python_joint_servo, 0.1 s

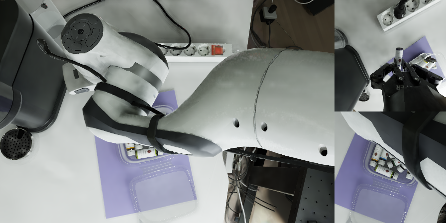R joints -5 50 -3 -81 3 130 -89, 720 -95 75, -1 0 -100, -98 19 1, 24. Camera 537 54 798, 6 -19 -98, -95 -31 0
arm.servo_j([-0.091, 0.872, -0.049, -1.412, 0.055, 2.274, -1.555])
arm.gripper.move(0.024)

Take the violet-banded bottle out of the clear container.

arm.servo_j([-0.108, 1.008, -0.045, -1.228, 0.012, 2.235, -1.663])
arm.gripper.move(0.000)
